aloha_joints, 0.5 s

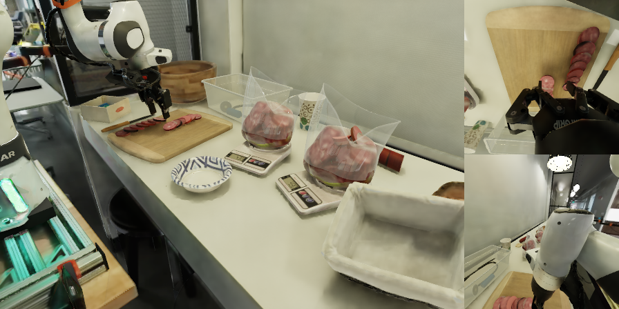R joints 30 17 -7 -146 -8 174 23, 459 195 76, 18 4 -98, -13 99 1, 67. Camera 1 -667 416, 59 66 -47, 73 -68 -3
[0.522, 0.302, -0.128, -2.541, -0.137, 3.036, 0.396, 0.76]

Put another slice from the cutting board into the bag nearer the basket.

[0.490, 0.322, -0.127, -2.499, -0.146, 3.016, 0.376, 0.75]
